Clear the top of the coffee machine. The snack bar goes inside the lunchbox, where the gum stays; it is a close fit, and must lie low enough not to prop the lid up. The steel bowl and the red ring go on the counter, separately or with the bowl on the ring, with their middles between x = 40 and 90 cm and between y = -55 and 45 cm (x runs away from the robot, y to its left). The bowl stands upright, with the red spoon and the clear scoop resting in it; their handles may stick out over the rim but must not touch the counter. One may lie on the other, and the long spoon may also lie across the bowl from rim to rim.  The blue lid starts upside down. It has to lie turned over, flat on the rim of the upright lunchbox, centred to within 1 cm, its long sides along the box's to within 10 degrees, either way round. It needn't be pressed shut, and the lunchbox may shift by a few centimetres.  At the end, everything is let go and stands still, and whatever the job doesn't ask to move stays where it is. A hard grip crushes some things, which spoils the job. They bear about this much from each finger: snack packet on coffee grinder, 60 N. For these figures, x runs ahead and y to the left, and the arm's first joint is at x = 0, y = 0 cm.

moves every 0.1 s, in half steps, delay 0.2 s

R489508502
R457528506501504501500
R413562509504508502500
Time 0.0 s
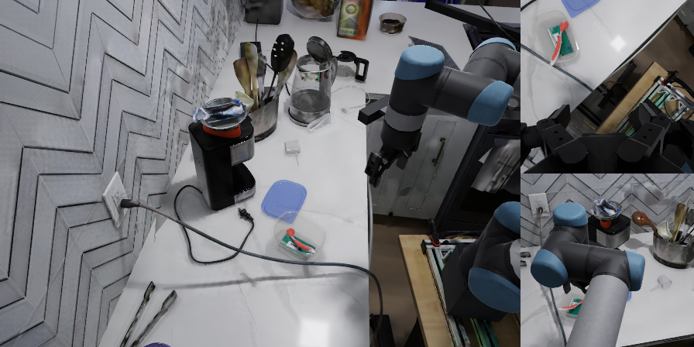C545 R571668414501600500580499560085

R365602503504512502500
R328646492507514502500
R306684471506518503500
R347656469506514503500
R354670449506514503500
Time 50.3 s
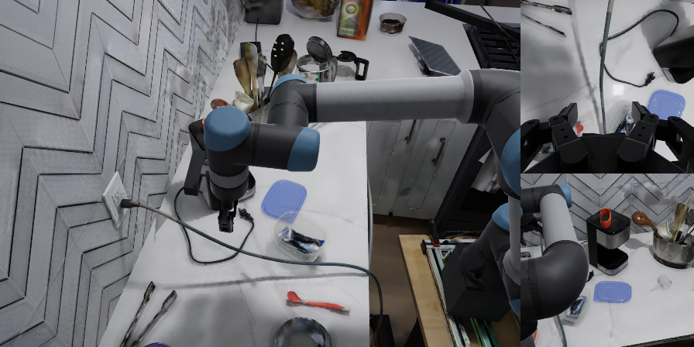C545 R481677399496599516514485598068

R472452755485522511500
R488446781485524513500
R495458729488520511500
R507458737488520511500
R515464710490518509500
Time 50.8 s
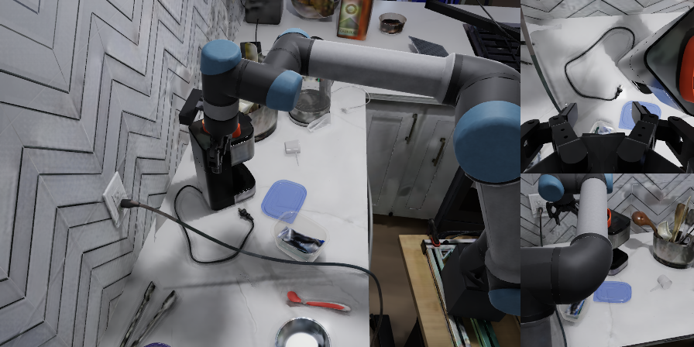C545 R475669436492599509526494596068

R517472674493514507500
R515482621496510504500
R509494573497506503500
R505500538
R502506517
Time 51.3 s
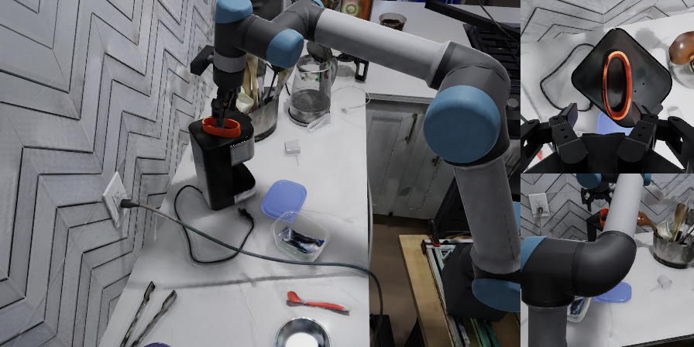C545 R477662465487599505534499594068

R500508508
R498508504
R499508501
R500506500
R499504499
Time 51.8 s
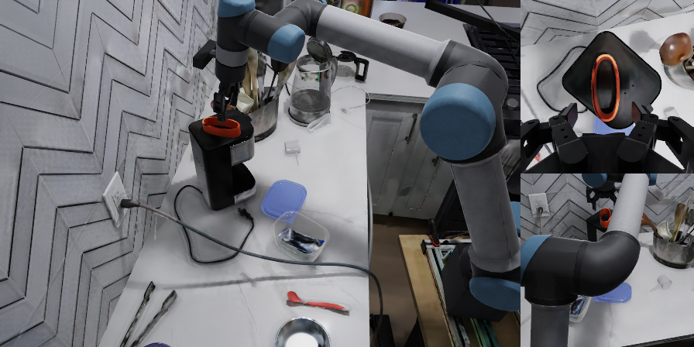C545 R478662469487599505535500594068

hold
hold
hold
hold
hold
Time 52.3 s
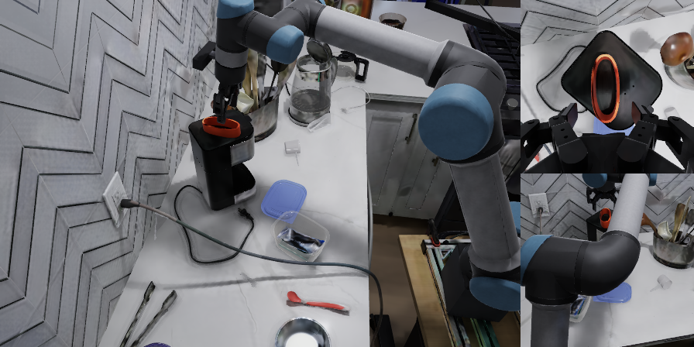C545 R477663469487599505535500594068

R496506501
R493512504
R488518505
R485522508500498500500
R484524509
R484526509
R487520506
R488520505
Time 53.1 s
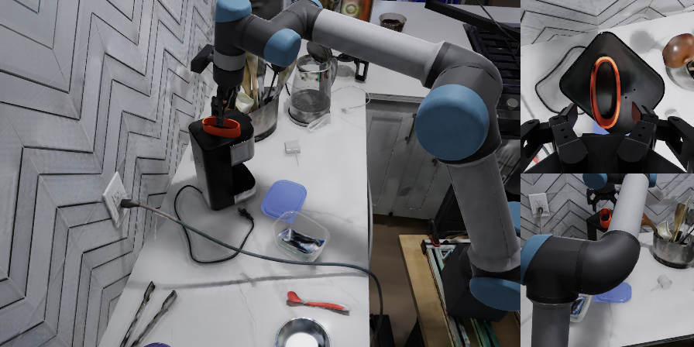C545 R476665469487599505535500594068

R490520504
R493518504
R493520504
R494520503
R496522501
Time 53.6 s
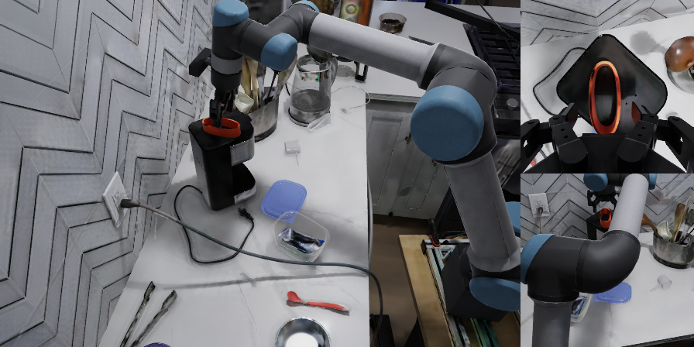C545 R474668470487599505534500594068

R496520501
R497520500
R499518501
R499518501
R499518501
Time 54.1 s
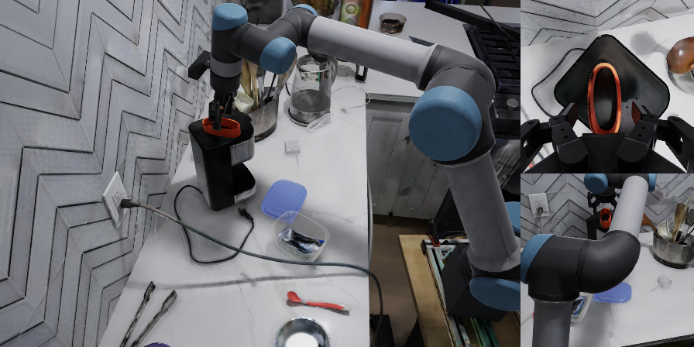C545 R474670471487599505534500594068

R500518500
R500514500
R500514500
R500514500
R500514500
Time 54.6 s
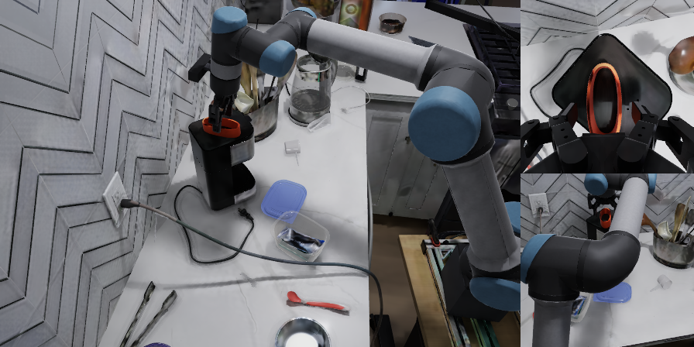C545 R474672471487599505534500594068

R500514500
R500514500
R499514501
R497514500
R497512500
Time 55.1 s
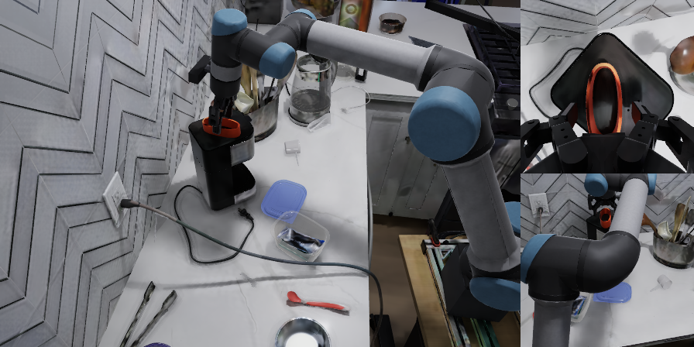C545 R473673471487599505534500594068

R499512499
R500514500
R500514500
R500512500
R500510500
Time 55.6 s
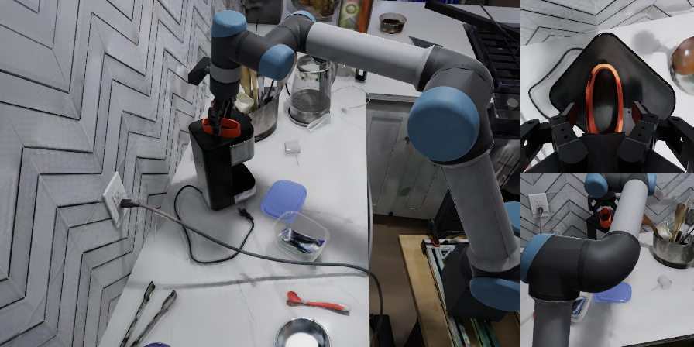C545 R473674471487599505534500594068

R500508500
R500506500
R500504500
hold
hold
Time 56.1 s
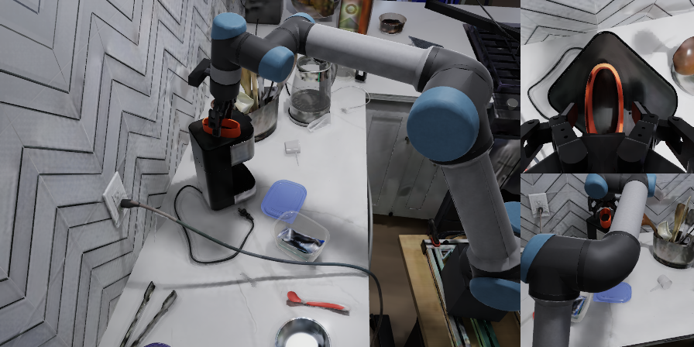C545 R473675471487599505534500594068

hold
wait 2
R500498500500498500460
R500498500500498500460
R500498500500500500460
hold
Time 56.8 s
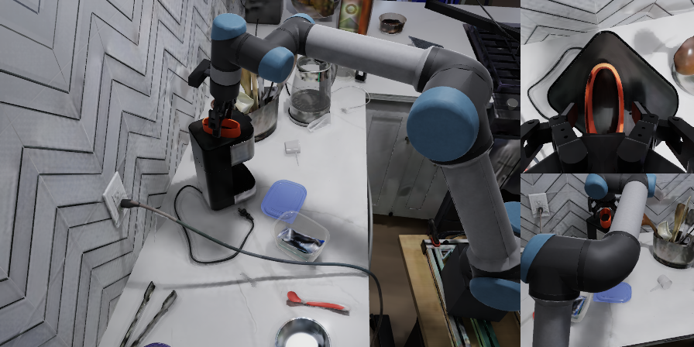C545 R473676471487599504534500594068

R500498500500500500460
R500498500500500500460
R500498500500500500460
R500498500500500500460
hold
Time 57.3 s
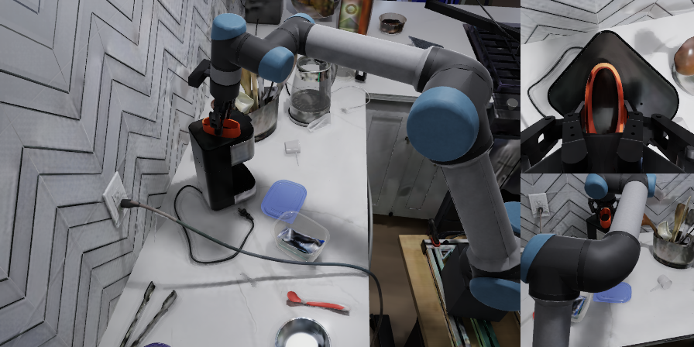C545 R473676471487599504534500594043

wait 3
R506476503
R511452506
R536428522500506500490
R559410535501514501490
R581402548501518501490
R596400556501522501490
R598408554501522501490
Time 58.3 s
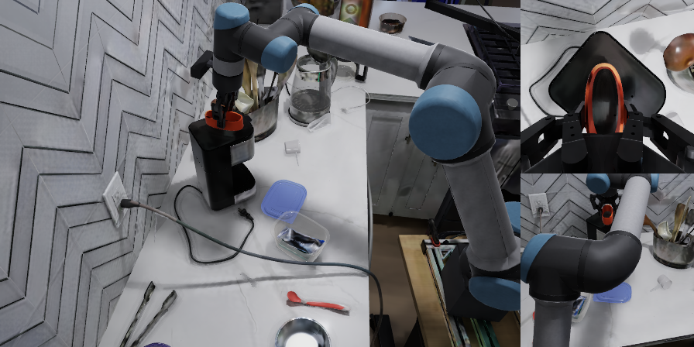C545 R476669473488599504536500593043

R595418551500520500490
R572440537500516500490
R550460525500510500490
R531476513500506500490
R517488506
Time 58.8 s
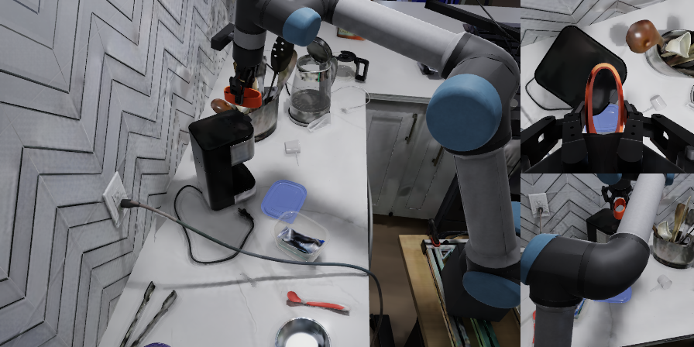C545 R489657480487599506545500589043

R510492502
R507496502
R506496500
R504498499
hold
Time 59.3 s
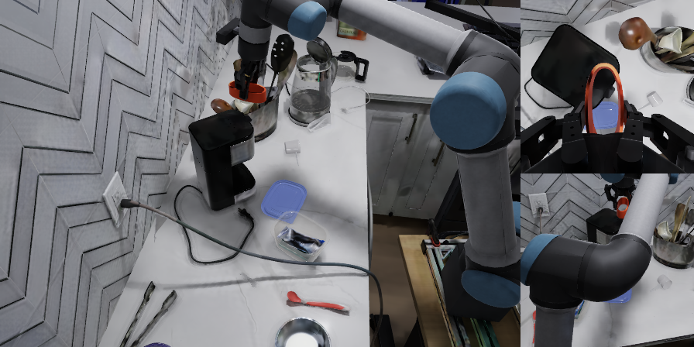C545 R492655482488599506546500589042

hold
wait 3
R502512511
R519542542500504500490
R545588586500506500490
R583640633500510500490
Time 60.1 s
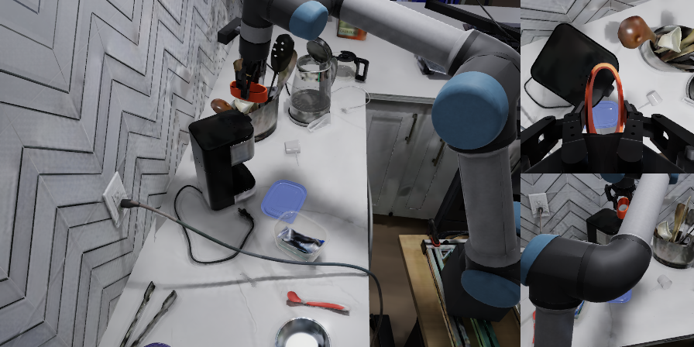C545 R492655482488599506547500588042

R626690669500514500490
R611662640500512500490
R647690647500514500490
R614640605500510500490
R653672609500512500490
